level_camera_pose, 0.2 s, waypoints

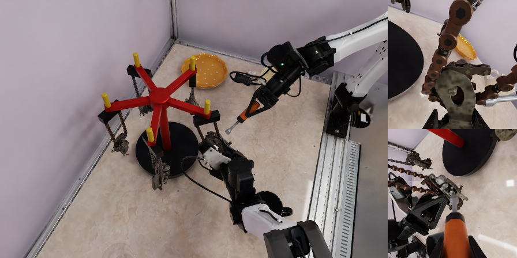R 173 700 522, -66 61 -43, 26 73 64, 24. L 83 767 441, -23 26 94, 69 -63 35, 35. Camera 885, 0 83 55, 100 0 0
R543675381434561457526573564024 L521692360477526594569437535035

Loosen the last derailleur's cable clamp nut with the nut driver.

R541676379433561457526573564000 L521692360476526594569437535000
